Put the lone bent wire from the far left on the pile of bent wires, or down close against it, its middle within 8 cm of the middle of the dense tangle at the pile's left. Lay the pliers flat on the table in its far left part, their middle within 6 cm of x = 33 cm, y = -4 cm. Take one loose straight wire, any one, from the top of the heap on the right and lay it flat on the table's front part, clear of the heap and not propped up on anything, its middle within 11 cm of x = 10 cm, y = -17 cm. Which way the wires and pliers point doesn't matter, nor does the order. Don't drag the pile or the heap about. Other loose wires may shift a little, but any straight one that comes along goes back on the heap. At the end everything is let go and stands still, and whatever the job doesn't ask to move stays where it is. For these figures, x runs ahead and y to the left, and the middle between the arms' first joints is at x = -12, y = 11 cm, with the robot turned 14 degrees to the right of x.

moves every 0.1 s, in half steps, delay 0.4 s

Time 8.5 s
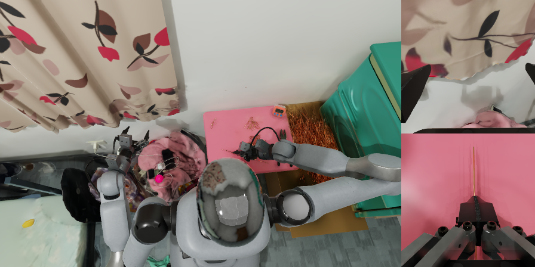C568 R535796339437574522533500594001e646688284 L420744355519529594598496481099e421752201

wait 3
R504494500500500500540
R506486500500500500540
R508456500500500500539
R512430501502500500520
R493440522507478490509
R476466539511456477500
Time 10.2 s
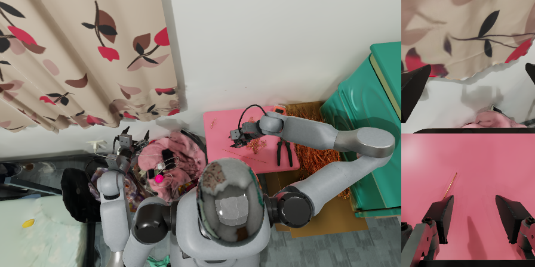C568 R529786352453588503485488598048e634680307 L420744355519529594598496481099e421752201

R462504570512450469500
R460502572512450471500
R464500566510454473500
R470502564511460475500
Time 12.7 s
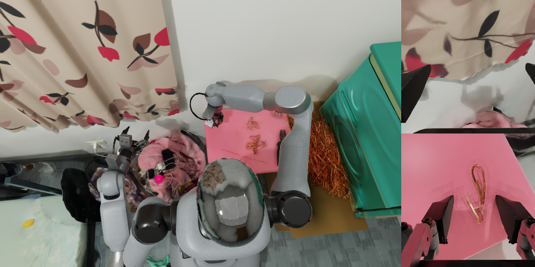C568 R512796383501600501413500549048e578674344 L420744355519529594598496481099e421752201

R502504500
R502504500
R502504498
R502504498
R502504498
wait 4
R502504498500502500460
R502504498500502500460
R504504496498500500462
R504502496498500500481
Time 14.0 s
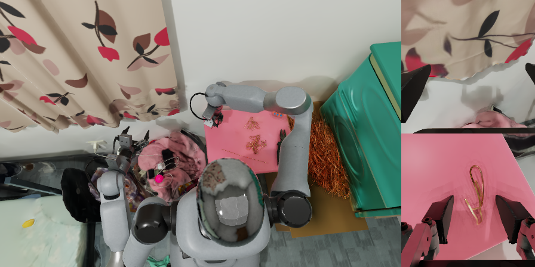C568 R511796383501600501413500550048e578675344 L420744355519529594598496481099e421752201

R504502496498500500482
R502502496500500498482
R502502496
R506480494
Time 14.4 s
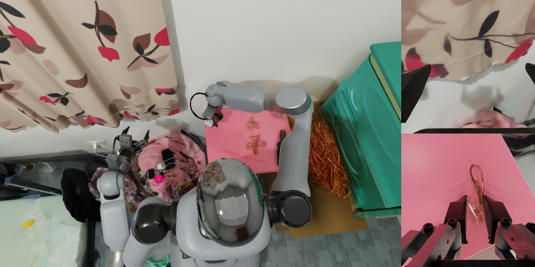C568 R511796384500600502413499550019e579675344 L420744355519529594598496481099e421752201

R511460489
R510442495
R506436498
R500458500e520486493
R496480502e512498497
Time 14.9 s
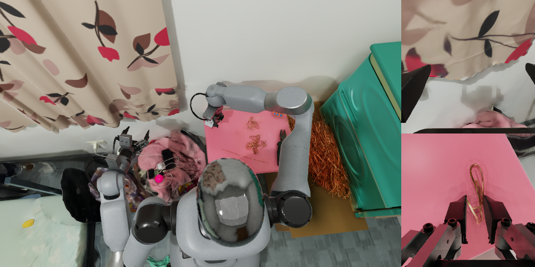C568 R513795382501600501414501550019e579675344 L420744355519529594598496481099e421752201

R494494500
R494494500
R496494502
R496494504
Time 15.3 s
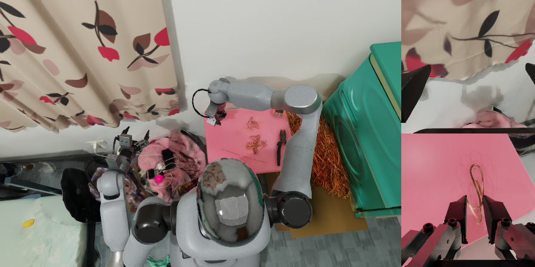C568 R515786381501600501414501550019e583670342 L420744355519529594598496481099e421752201

R496494504
R496496504
R498496502
hold
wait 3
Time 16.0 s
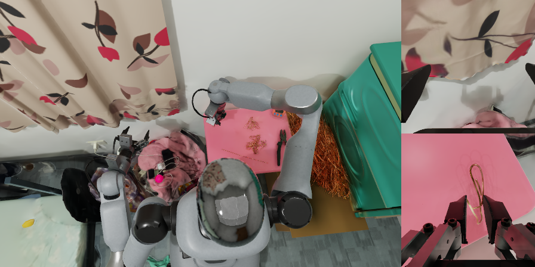C568 R514786381501600501414500550019e584670342 L420744355519529594598496481099e421752201

R514500491498512502490
R529498484498524502490
R552498471498540504490
R562498458498550504490
R569500452498556504490
R569500450498556504490
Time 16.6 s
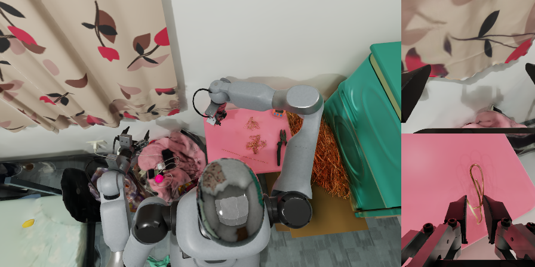C568 R516786381500600501417500555019e587670341 L420744355519529594598496481099e421752201

R571500450496556506490
R569498452496556506490
R567498452498556506490
R565498450498554506490e533422450
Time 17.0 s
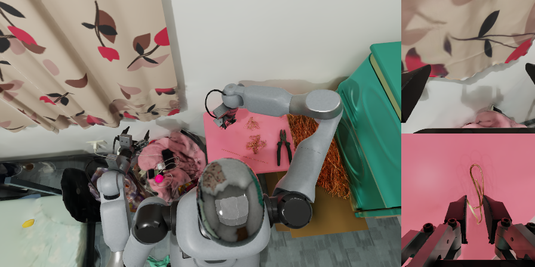C568 R527785375498600501439498579019e599670337 L420744355519529594598496481099e421752201

R571498450496556504490
R592498459498558498490e503388450
R589506455498558498490e515424447
R581508453498556500490
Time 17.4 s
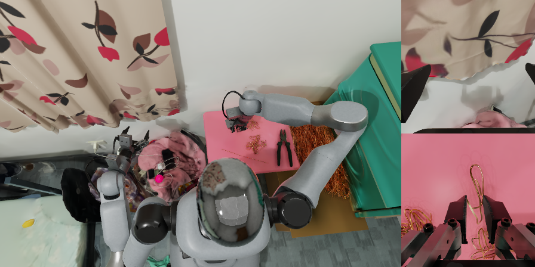C568 R542785365493600501482498598019e617670325 L420744355519529594598496481099e421752201

R566522456498540502490
R554538463498524502490e517494477
R530538472496512500490e488484503
R523528485
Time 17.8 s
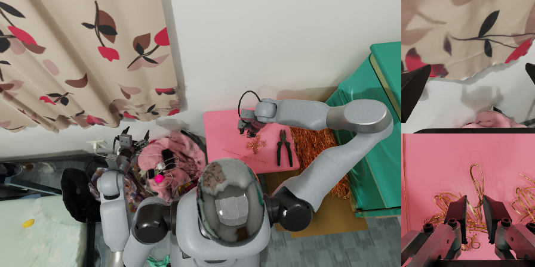C568 R556784357492600504524498597019e619652316 L420744355519529594598496481099e421752201

R508516494
R506510496e492494504
R502504500e492492504
R504502500
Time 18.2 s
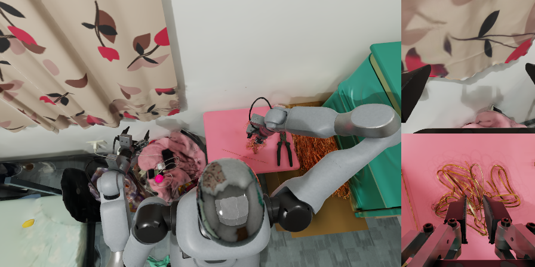C568 R565790352491600504538500592019e622650311 L420744355519529594598496481099e421752201

hold
hold
hold
hold
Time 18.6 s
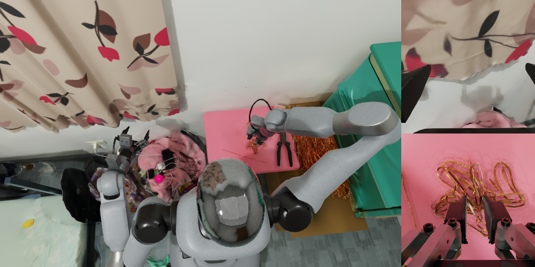C568 R566791351492600504538500592019e621649312 L420744355519529594598496481099e421752201

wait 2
R500492500500500500518
R500486500500500500518
R508468494502502502516e485456483
R517456487502506502506e486440467
R527464486510526503500
R527482482516544507500
R528498470517550511500e554510429
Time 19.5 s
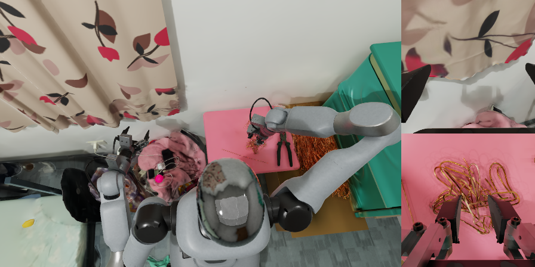C568 R566789352491600504539499592032e622648310 L420744355519529594598496481099e421752201

R528502470517550511500e540504434
R536506472519550509500
R534506470519550511500
R532508468517550511500e536524438
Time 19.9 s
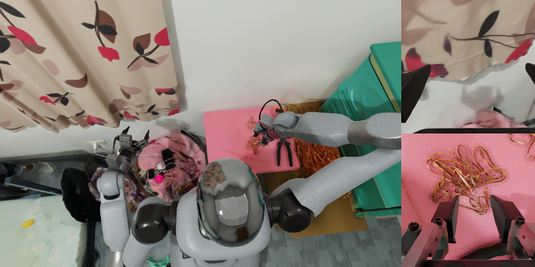C568 R572783351490598516560493580036e627644298 L420744355519529594598496481099e421752201

R532506470517550511500e525520448
R532508470519550511500
R532508470519550511500
R532508468517550511500
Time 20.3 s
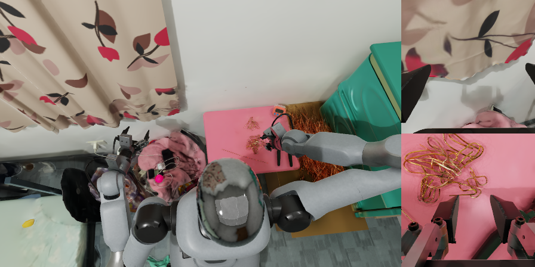C568 R580784348493594535586488550036e637648284 L420744355519529594598496481099e421752201

R532508472517550511500
R528508472517546511500
R525508475515542511500
R517506481510530507500
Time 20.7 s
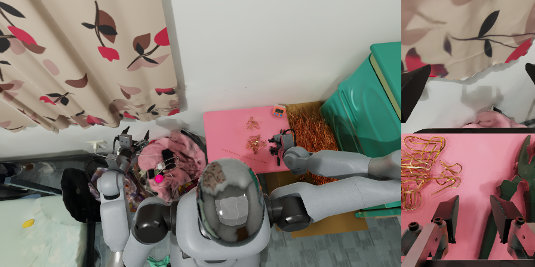C568 R588785344502587550599490513036e641654276 L420744355519529594598496481099e421752201

R509504487506520506500
R502502492504508504500
R498502494
R496502496
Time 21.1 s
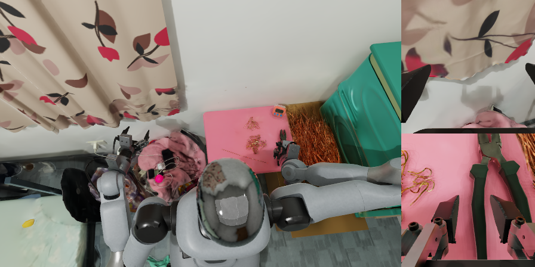C568 R595786340514581557598497480036e644660273 L420744355519529594598496481099e421752201

R496500498
R496500498
R496500498
hold
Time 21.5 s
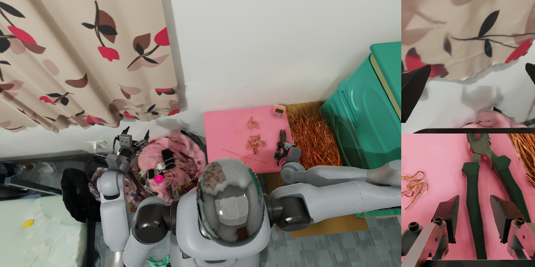C568 R597786339517579559596500473036e645663273 L420744355519529594598496481099e421752201

hold
hold
hold
R505514512
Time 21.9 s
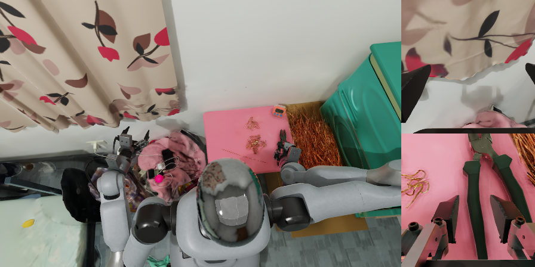C568 R596786339516579559596500474036e645663273 L420744355519529594598496481099e421752201

R507528522498502500500
R514534529
R516534533
R516526525
R513520517
R509510510
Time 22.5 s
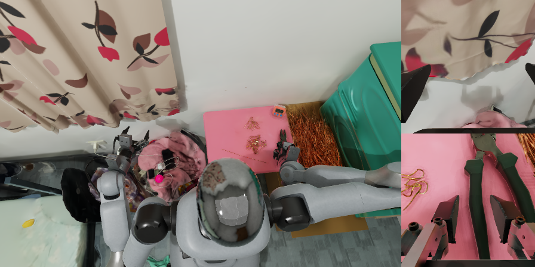C568 R596790341516580558597500474036e647668272 L420744355519529594598496481099e421752201

R508504504
R506500502
R504500502
R504502502
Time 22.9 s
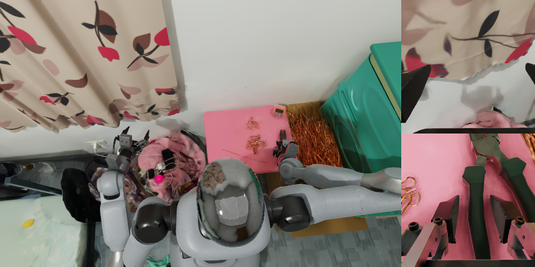C568 R598794345516580558596500473036e649677269 L420744355519529594598496481099e421752201

R504502502
hold
hold
hold
R500500500500500500464
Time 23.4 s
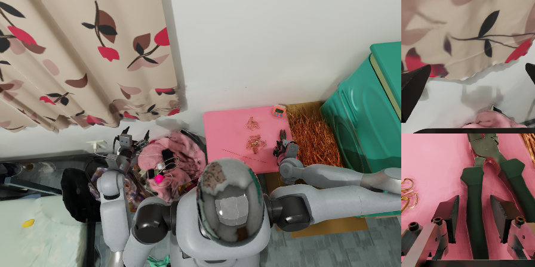C568 R598795346516580558596500473036e649677269 L420744355519529594598496481099e421752201

R500500500500500500464
R500500500500500500475
R500500500500500498484
R500500500500500500484
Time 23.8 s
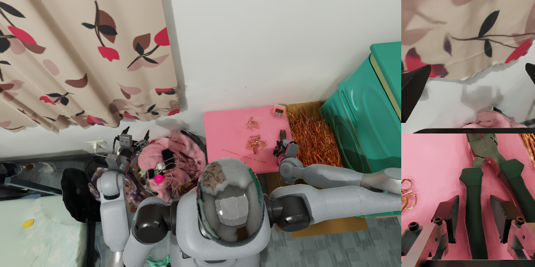C568 R599795346517580558596500473030e649677269 L420744355519529594598496481099e421752201

R500500500500500500484
R500488500
R500476500
R498454504
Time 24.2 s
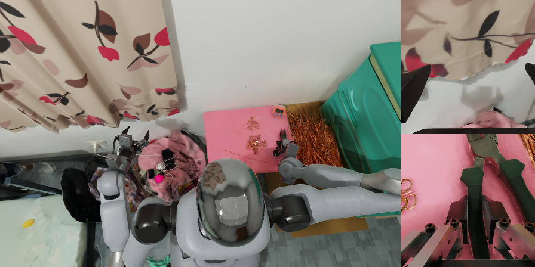C568 R599795346517580558596499473017e649678269 L420744355519529594598496481099e421752201

R494440506
R494442506
R494452506
R494472504
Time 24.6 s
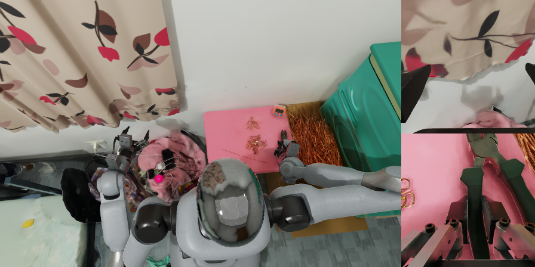C568 R599792345518581557596499472017e648673270 L420744355519529594598496481099e421752201

R494486506
R496494502
R498494504
R498496504
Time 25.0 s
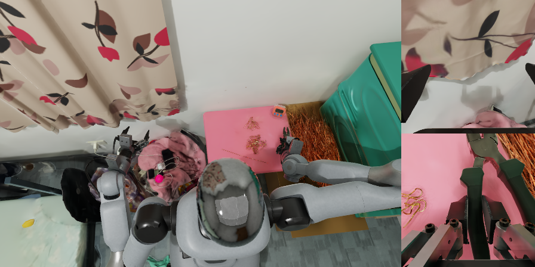C568 R599783345517580557596499473017e645660272 L420744355519529594598496481099e421752201

R496496506
R496496504
R498496504
hold
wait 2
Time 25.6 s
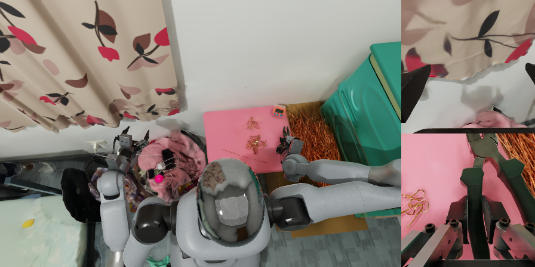C568 R599783345517580557596499473017e644660272 L420744355519529594598496481099e421752201

hold
R476496507500494500490
R451492515500488500490
R411490525500478502490
R390490533500472502490
R374492539502470504490
R374496541502472506490
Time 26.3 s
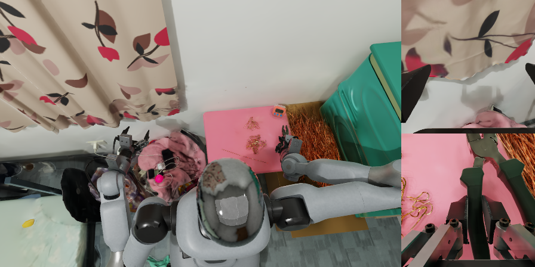C568 R596782347516580558597498476017e645665271 L420744355519529594598496481099e421752201

R369498548502472506490e435720514
R371500548502470504490
R372504542500468502490
R374506539498468502490
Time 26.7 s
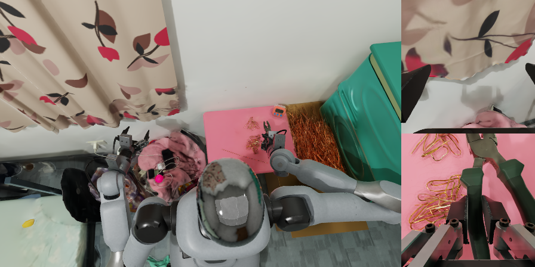C568 R575781353504580560600497496017e647702263 L420744355519529594598496481099e421752201

R374506539500470500490e455526615
R376506539500468500490e463490628
R380522535498466500490
R386536535498468498490
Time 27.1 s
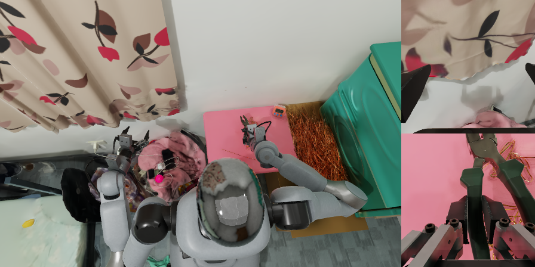C568 R549781362490580560598499518017e634734272 L420744355519529594598496481099e421752201

R419558525498482498490
R451572517
R478562501e485496525
R488542493e500478526
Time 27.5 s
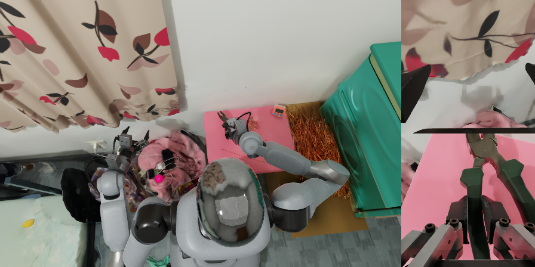C568 R524783370476579556592500540017e626736293 L420744355519529594598496481099e421752201

R498516500
R498508498
R498502498
R498502498
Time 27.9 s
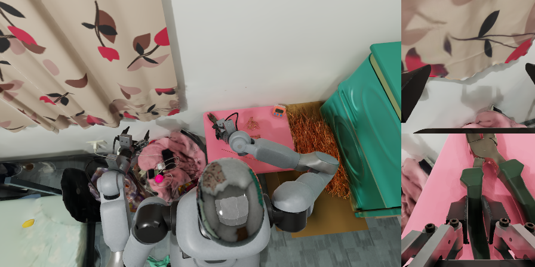C568 R515793373474580554590500544017e620737301 L420744355519529594598496481099e421752201

R498502498
R498502498
R498502498
R498502496
R498502496
R498502498
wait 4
R500498496500500500524
R502492494500500500524
R507464488500500500521e515466517
R513438485502500500507e521450521
R545412487506496500500
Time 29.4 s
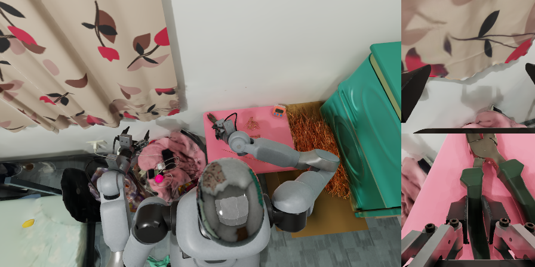C568 R514795373474580554590500544018e621734303 L420744355519529594598496481099e421752201

R573408478504492502500
R603412488508488502500
R612422489508486502500e598368392
R624430491508488502500e583362373
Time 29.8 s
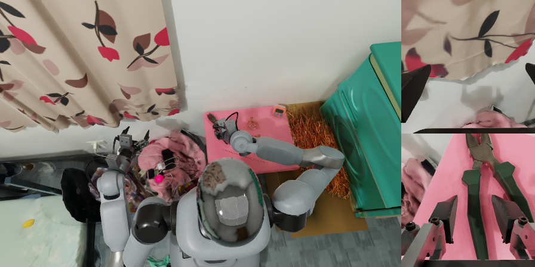C568 R516787370473580554589500545039e625727303 L420744355519529594598496481099e421752201

R622432493508486502500
R618438493506488500500
R610442496506492500500
R588454501506494500500
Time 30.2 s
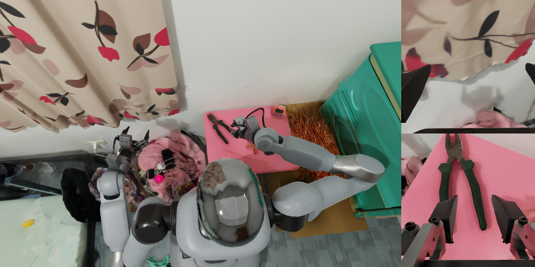C568 R536771366466577553585501553039e642706287 L420744355519529594598496481099e421752201

R568468502504496498500
R536484504
R516492507
R504496504
